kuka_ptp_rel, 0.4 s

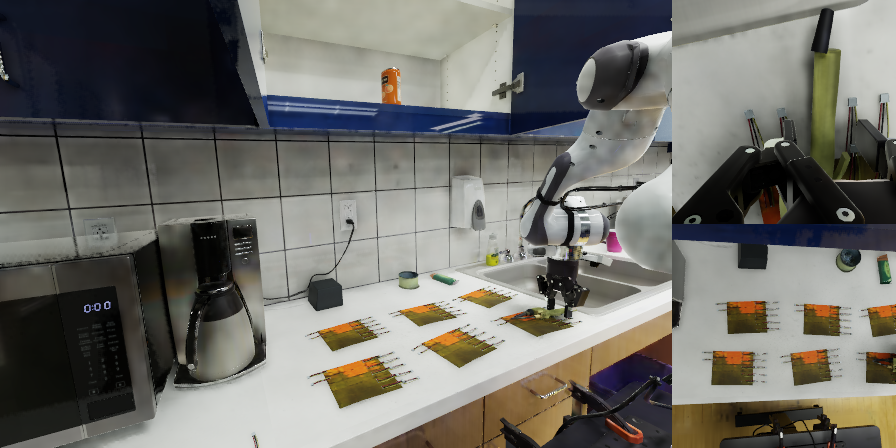R joints -51 34 4 -116 -5 150 -123, 404 -431 19, -1 1 -100, -98 22 1, 48. Camera -46 487 424, 91 -39 -13, -40 -91 -5

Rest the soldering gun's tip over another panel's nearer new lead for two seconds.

PTP_REL {A1 0.00, A2 0.06, A3 0.00, A4 0.00, A5 0.00, A6 0.44, A7 0.00}
GRIP(0.1)
